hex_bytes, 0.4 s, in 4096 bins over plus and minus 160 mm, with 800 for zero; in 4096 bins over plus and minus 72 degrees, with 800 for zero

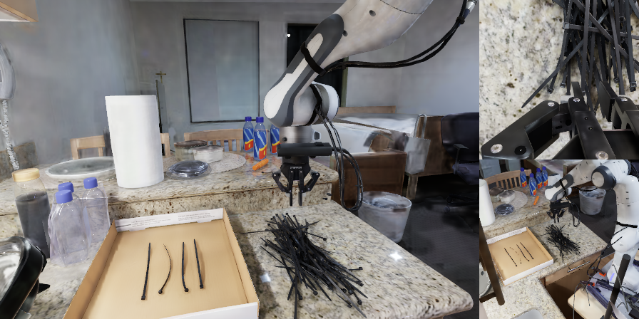R 155 301 700, 1 100 -9, -100 1 4, 22. Camera 394, -1 24 97, 100 2 0

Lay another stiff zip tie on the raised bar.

7FE803804800800800C1D
